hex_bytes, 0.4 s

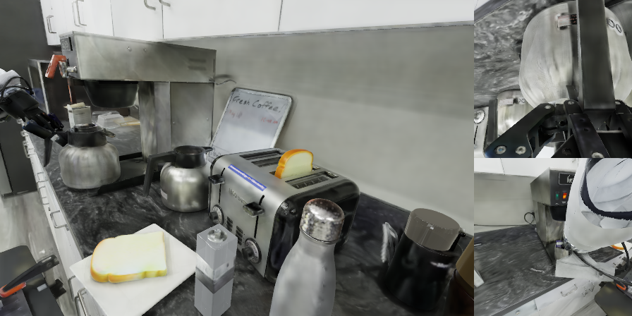R -513 246 693, 66 74 15, -22 0 98, 25. Camera 387, 3 35 94, 100 -9 0

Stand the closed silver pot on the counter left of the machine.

7BE8007AA8107D4804FEF
